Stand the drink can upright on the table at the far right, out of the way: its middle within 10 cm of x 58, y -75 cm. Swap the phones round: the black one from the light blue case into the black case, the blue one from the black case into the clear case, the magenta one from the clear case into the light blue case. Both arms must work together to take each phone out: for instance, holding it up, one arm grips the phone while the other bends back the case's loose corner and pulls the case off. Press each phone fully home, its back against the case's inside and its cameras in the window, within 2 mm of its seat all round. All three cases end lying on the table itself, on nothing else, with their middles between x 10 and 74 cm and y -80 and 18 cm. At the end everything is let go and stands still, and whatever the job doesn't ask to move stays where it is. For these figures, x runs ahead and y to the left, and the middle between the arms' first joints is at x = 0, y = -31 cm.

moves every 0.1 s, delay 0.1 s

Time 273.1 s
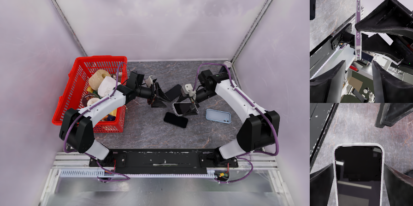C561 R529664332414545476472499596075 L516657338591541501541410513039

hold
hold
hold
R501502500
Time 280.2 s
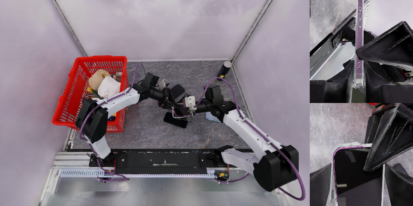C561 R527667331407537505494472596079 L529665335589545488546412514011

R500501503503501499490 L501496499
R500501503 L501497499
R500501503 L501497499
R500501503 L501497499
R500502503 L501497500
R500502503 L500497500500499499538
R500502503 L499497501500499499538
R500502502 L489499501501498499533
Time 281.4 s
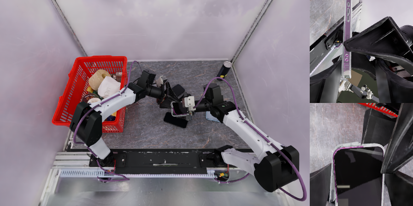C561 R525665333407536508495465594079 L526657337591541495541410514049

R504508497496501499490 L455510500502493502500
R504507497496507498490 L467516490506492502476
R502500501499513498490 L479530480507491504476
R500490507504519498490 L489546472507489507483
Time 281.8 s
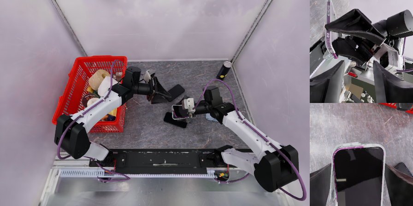C561 R527671330408540506495474596079 L515645338594533510532406508034

R498480511508522499490 L494550476508486509500
R498475516510525500490 L496549480510484509500
R500476520510527500490 L494549485512482510500
R501477522509528500490 L493550488512480510500
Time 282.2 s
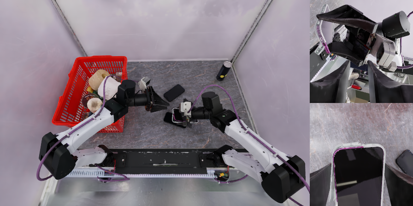C561 R527672327414546519508475597079 L514644327594525523526404498026

R502477523510528501490 L493552491512480511500
R501475523510523503490 L494555499508483513500
R501474523510517505490 L494557504507483515500
R500472523510512507490 L494560506506483516500
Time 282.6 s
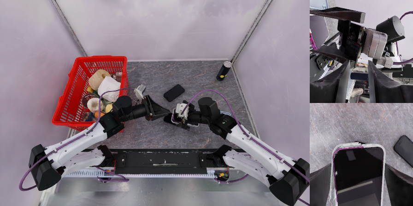C561 R528673327422552534523474594079 L514641318592514537520403488026

R498472521511509507490 L493563503505484517500
R496471519511506508490 L493563502504487518500
R495470518511505508490 L495562509502490519500
R494471515511503508490 L498565514500492521500
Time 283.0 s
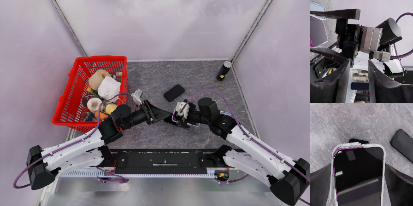C561 R529673328425553539529473592079 L514640316588508547518403484026

R494474512510502507490 L501569515498494523500
R495478510508501506490 L504571514497496524500
R495484507505500504490 L504568512497497523500
R496490504503500502490 L502562510498497522500
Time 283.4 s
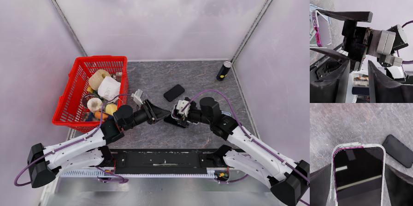C561 R528669331423546544533468589079 L515643318586511550521403485026

R498493503 L499555507500498520500
R498495502 L498552507500498519500
R498496501 L497553507500498519500
R499498501 L497554506500498519500
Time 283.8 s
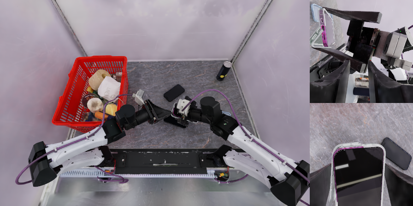C561 R527667332423544546533467588079 L516644319585513550522403487026

L497551504500498518500
R500503499 L496543502500499516500
R500503499 L495533500501500512500
R500502499 L496520499501501508500
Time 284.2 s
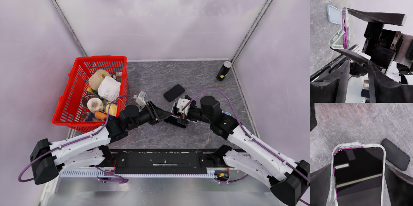C561 R527666332423544546533467588079 L516653320582523552533406488026

R500502499 L498509499501501504500
R500502499
L501498499
L501497500
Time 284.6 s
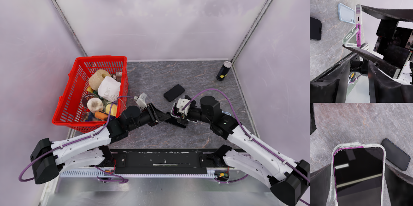C561 R527666332423544546533467588079 L515658320581528552539409487026

L501497500
L501497500
L501497499
L501497500
L501497500
L500497500
L501497500
L503498502
L505499504499500500500
L506500505
L508498506499499500500
L509493506
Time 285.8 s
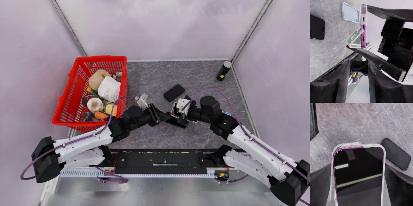C561 R527666332423544546533467588079 L515661321580531551542410489026

L509489506500499498500
L507487506500499497500
L506485504501500496500
L504486503501500496500
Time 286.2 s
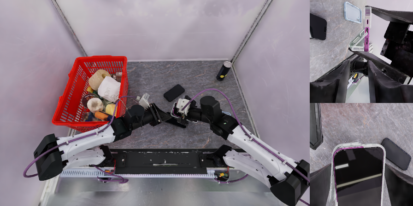C561 R527666332423544546533467588079 L517662322580533551543410490026

L504487502501500497500
L504487502501500497500
L504487503501500497500
L503489503501500497500
L502494501
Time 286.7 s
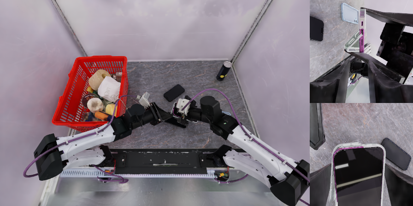C561 R527666332423544546533467588079 L517660322580531551541410490026

L501498500
hold
hold
hold
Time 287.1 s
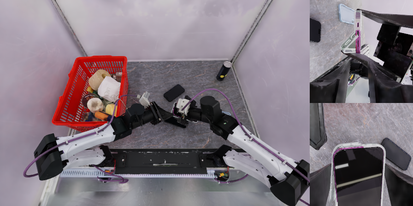C561 R527666332423544546533467588079 L518659322580530551540409490026

hold
L503502502500500501500
L506504504499500502500
L509505506
L510503507499500502500
L509502506499500502500
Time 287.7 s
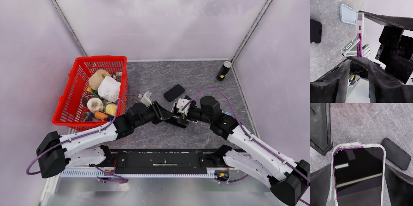C561 R527666332423544546533467588079 L520660324580532551542410491026

L509500506
L507501505
L506503504499500502500
L507502504
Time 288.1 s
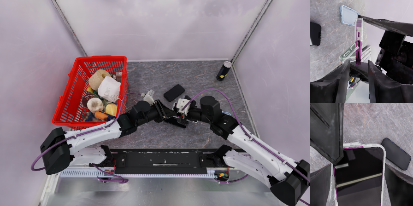C561 R527666332423544546533467588079 L523661325579533551543410492026

L508501504
L505501503
L502503501
R499499498
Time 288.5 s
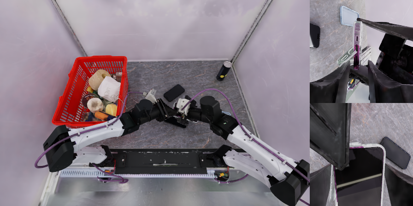C561 R528667333424545546534467588079 L525661327579534551544410492026

R499499498
R499499498
R499499499
R499499498
R499499498
R498499498
R499499498
R499499499
hold
R499499498
R498499498
R498499498 L500501500499500501489
R499499499 L500501500499500501489
L499500500499500501492
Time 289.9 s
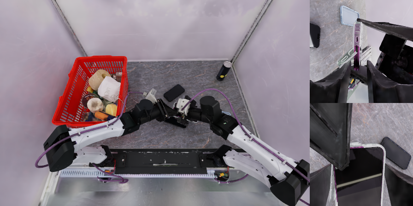C561 R527667332423545545533467588079 L525661327579534550544410492019

hold
hold
hold
L499500499500500500486
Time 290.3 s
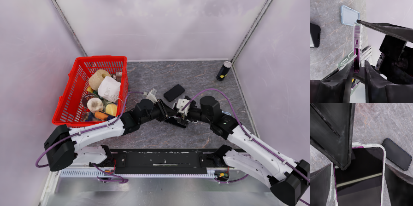C561 R527667332422545545533468589079 L525661327579535550544411492015

L499500499500500500486
L500498499501500499493
L500498500501500499493
L500498500501500499493
R500501502503502499490
R500503502506503498490
R500504503508505497490
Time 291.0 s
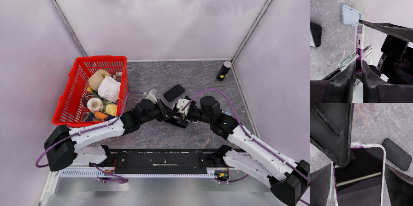C561 R527666332423544545533467589079 L525662327579536550545411493008

R501506504510506497490
R501508505510506496490
R501510506510506496490
R501510506510506496490 L500502500
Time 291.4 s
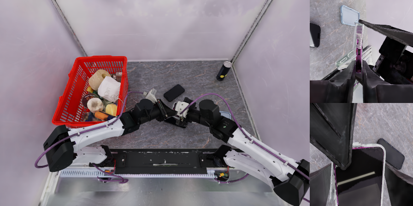C561 R527666332425542552536459584079 L525661327579535550544411492008

R501510507509505496490 L500502500
R502509508507504496490 L500502500
R502509509505503497490 L499503500
R502511510502502498490 L499504500
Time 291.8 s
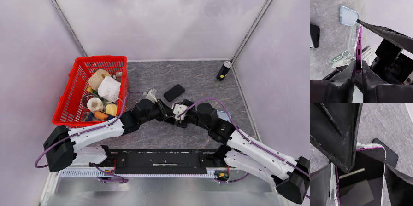C561 R526667333427539556537453580079 L525660327579534551544410492008

R502514511499501499490 L499504499
R502516510497500499490 L499504499
R503517510496499500490 L500502498
R504518509495500500490 L501502497
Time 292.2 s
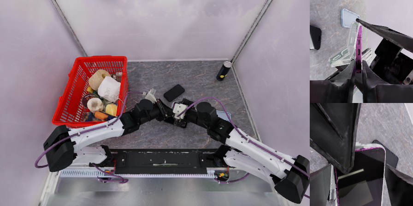C561 R526668334426539555536454581079 L524661328578534552544411492008

R504518506495500499490 L501502497
R503518502496500498490 L501501498
R503518500496500497490 L501499498
R503517500497501497490 L502499498
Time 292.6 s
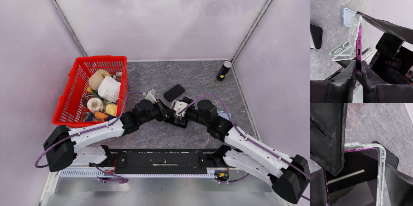C561 R526668336425538554537455582079 L524662327578535552545411492008

R503517500497501497490 L502499498
R503517500497501497490 L502499498
R503516501497501497490 L501498499
R503512501497501497490 L501496499
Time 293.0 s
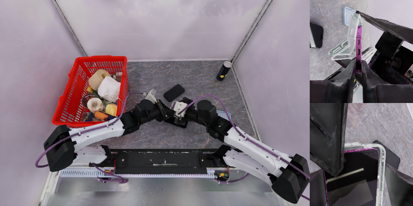C561 R526670336425539554536456582079 L524663327578536551546411493008

R503508501 L501494501
R503505500 L501493503
R503504499 L500494504
R503504499 L500494504
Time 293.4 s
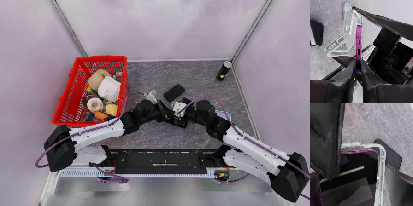C561 R526671336426540554536456583079 L524663326579537549546411493008

R503504499 L500494503
R503503499 L501494503
R503503499 L500494503
R503503499 L500494503
R502502500 L500494503
L501494502
L500495502
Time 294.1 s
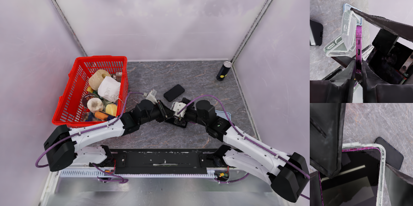C561 R527672336426542553536457583079 L525663326579536549545411493008

L500496501
L500496501
L500497500
L500497500
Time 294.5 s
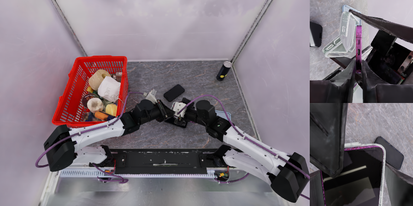C561 R527672336427542553535457583079 L525662326579535550545411492008

L500497500
L500497500
L500498500
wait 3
R508503498
R517507497
R529514494
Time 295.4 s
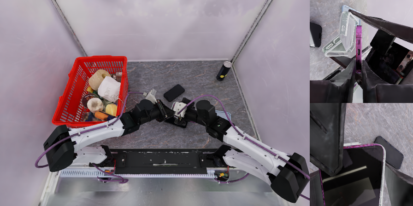C561 R528673337427542554536457582079 L525662326579535550545411492008

R534518491
R531520489499496500490
R530521487499494500490
R529522486498493500490 L500502499
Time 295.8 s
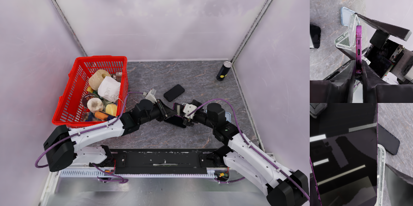C561 R540677337430541559541456580079 L525661327579534551544410492008

R527522485498493500490 L500503499
R526523485497492500490 L500503499
R526524485497491500490 L499504499
R518520486497490500490 L499504498
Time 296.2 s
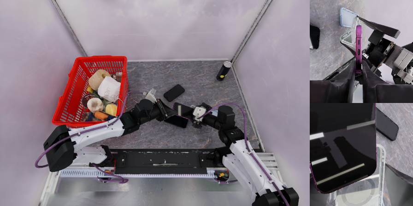C561 R553682336432541560542455579079 L525661327579534552543410492008

R509515494494490499490 L500504498
R499510500492488498490 L500503498
R498508510488489496490 L500507496499496499494
R502498519490492495490 L500511494498491497494
